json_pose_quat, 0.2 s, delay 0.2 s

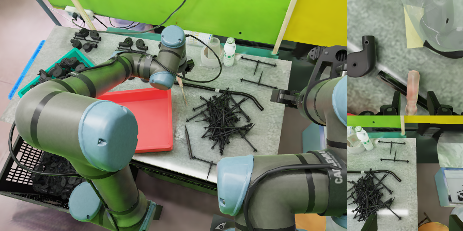R 367 -287 412, 46 1 -89, 1 -100 0, 88. L 573 123 61, 15 11 -98, 58 -81 0, 37. Camera 62 -150 957, 33 24 -91, 29 -95 -15
{"right": {"position": [0.367, -0.287, 0.412], "rotation": [0.003, -0.971, -0.006, -0.238], "gripper": 0.088}, "left": {"position": [0.573, 0.123, 0.061], "rotation": [0.030, -0.948, -0.304, -0.088], "gripper": 0.037}}

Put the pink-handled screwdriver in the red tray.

{"left": {"position": [0.576, 0.126, 0.047], "rotation": [0.027, -0.956, -0.278, -0.090]}}
